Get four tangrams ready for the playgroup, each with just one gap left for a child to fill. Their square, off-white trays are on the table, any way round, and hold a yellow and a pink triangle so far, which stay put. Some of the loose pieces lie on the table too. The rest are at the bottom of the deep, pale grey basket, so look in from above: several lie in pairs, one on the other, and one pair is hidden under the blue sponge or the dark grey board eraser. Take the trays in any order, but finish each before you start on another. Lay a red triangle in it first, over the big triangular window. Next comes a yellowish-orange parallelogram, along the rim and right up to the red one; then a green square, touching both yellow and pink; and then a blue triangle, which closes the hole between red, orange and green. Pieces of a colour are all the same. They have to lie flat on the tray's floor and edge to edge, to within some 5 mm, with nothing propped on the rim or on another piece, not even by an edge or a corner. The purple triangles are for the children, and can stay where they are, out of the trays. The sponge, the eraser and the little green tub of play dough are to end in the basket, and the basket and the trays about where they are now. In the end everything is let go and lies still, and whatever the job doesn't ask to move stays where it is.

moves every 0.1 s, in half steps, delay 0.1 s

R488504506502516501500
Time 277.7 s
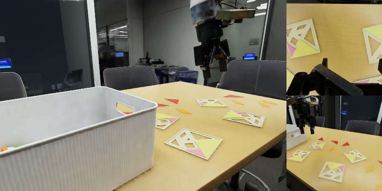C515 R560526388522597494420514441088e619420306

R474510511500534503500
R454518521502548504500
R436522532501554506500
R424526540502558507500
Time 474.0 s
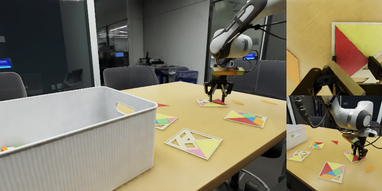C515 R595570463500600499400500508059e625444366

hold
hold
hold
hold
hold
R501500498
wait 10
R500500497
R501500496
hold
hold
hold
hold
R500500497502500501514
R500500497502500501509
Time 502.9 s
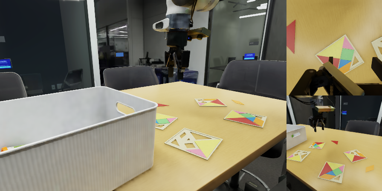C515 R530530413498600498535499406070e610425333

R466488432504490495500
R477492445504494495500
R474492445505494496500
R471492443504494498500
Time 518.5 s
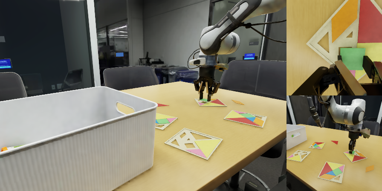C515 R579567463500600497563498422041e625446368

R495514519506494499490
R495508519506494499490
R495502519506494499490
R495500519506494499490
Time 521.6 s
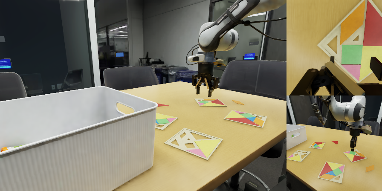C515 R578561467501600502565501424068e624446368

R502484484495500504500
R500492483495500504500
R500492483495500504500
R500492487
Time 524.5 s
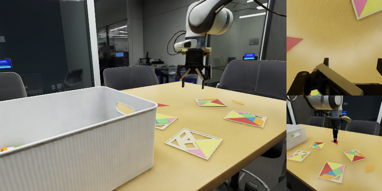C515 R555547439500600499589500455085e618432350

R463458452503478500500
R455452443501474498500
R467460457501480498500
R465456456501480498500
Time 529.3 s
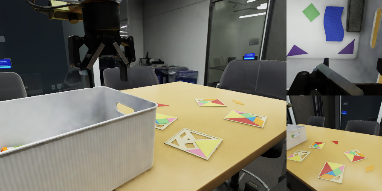C515 R479525345502600501575498566085e594430334

R456580495498506506500
R458592496501506506500
R462574497501506506500
R465578496499504504500
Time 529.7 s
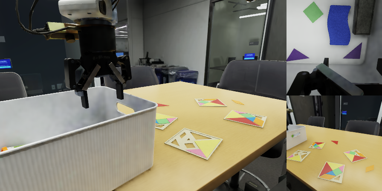C515 R477536344502600500575499566085e590433339

R467580500501504506500
R469584501502506504500
R470576500502506504500
R470570500501506506500
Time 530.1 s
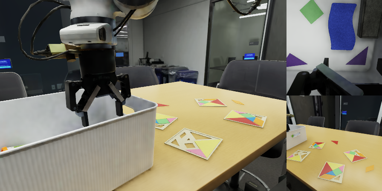C515 R476545343502600499575499566085e587436343

R470560503501504506500
R472552504502504504500
R472546504502506504500
R472540504502506504500
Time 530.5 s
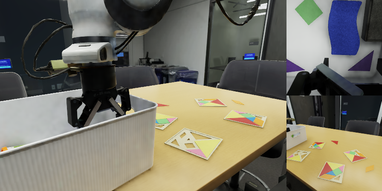C515 R476554343502600499575499566085e585440346

R472536501502506504500
R473532502504504505500
R473532502504504505500
R473532502504504505500
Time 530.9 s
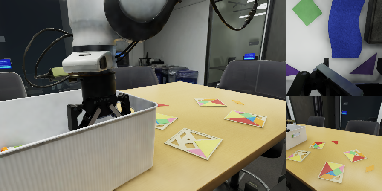C515 R476557343502600498575499566085e583441347

R475530503502504504500
R475524503502504504500
R475518503502506504500
R474514505504506505500
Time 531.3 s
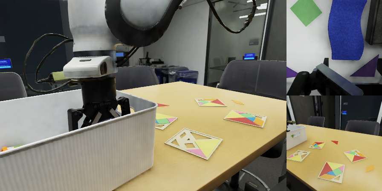C515 R476560343502600498575499566085e582442347

R474514505504504505500
R476512502
R482508501
R486502502
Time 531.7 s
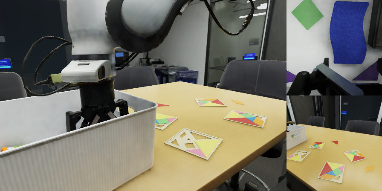C515 R474561343501600500576499565084e581443348

R490498503
R495498504
hold
hold
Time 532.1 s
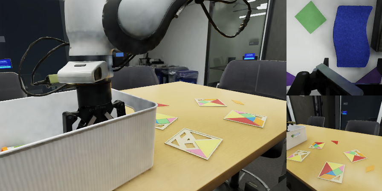C515 R472562343500600500576500565084e580444348

R506498499
R506498499
R506498499
R504498501
R504498501
R504498501
R504498501
R507508500
R508518499
R508518499
R507524498
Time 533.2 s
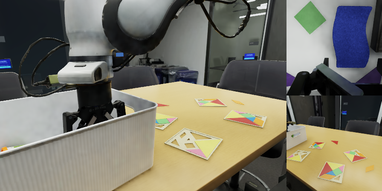C515 R472562343500600500576500565084e580444348

R505526496
R502528497
R501528496
R498528496
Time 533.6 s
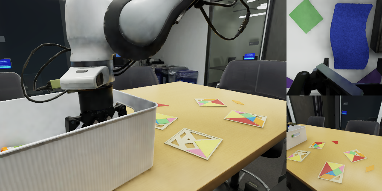C515 R474565344502600500576499565084e579445349

R496528495
R495522494
R494516495
R494510495
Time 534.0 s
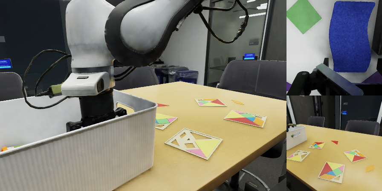C515 R474567344502600500576498565084e579446350

R495508496
R495506496
R495506496
R497508498
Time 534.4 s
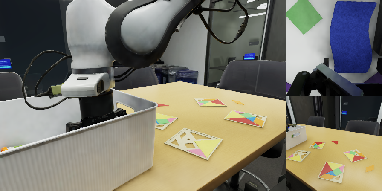C515 R474568343501600500576499565084e578447350

R500506497
R501504498
hold
hold
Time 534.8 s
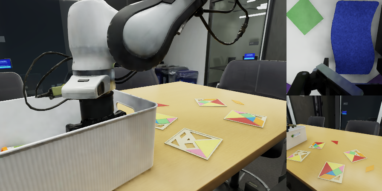C515 R473569343500600500576500565084e578447350

R500498500500500500460
R500498500500500500460
R500498500500500500460
R500498500500500500460
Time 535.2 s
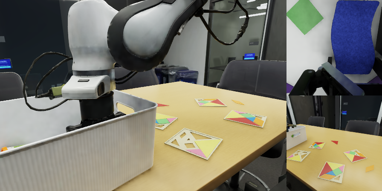C515 R473569343500600500576500565068e578447350

R500498500500500500460
R500498500500500500460
R500498500500500500460
R500498500500500500460
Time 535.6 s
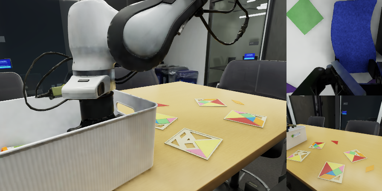C515 R473569343500600500576500565050e578447350

R500498500500500500460
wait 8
R489482492
R477466480
R456460462
R441462448
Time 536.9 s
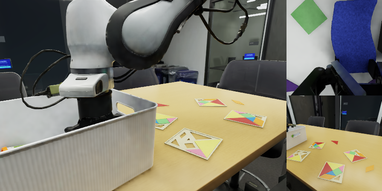C515 R471567342499600500576501565050e578447349

R442470444
R436482439
R432498438496502495490
R433508446495502494490
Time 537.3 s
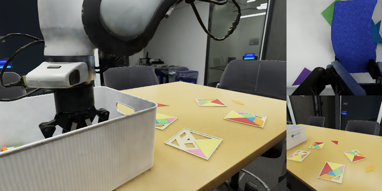C515 R463561333498600502575501566050e574448345

R429520448495502494490
R429526451496502495490
R431528455496502495490
R446526469499502494490
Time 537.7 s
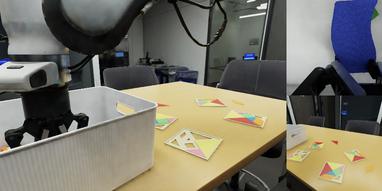C515 R454561324498600500576502565050e567453343

R456532479499502494490
R464534488
R470536490
R473534492
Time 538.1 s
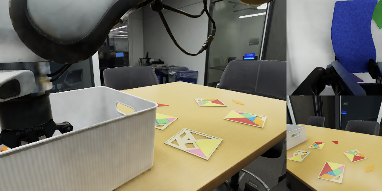C515 R449563319498600500576502565050e562457341

R476532492
R479528494
R481526495
R484524495
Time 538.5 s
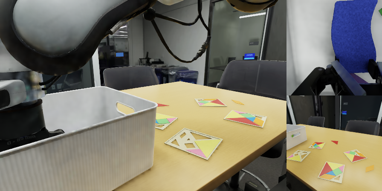C515 R446567317498600499576502565050e558461340

R484524495
R487520498
R489518502
R492516504
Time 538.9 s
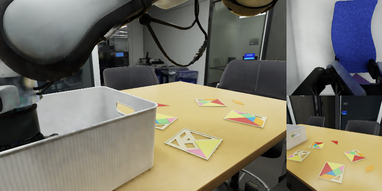C515 R444568316498600499576502565050e557463339

R495514506
R496512505
R498512506
R498510503
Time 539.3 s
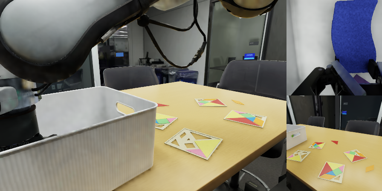C515 R444569316499600499576501565050e556464339

R496508502
R497504500
hold
hold
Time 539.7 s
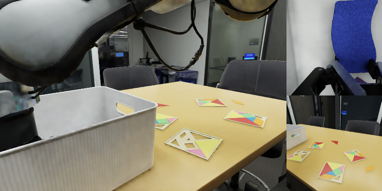C515 R443570316500600500576500565050e555466338

hold
hold
hold
R502500501500500500530
R502500501500500500530
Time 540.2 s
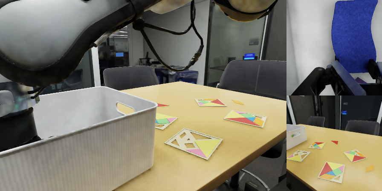C515 R443570316500600500576500565050e555466338

R502500501500500500530
R502500501500500500523
R503500500500500500515
R503498500500500500506
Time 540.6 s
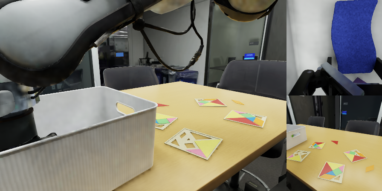C515 R443570316500600500576500564078e555466338

R503478500
R503460500
R506438505
R511420508
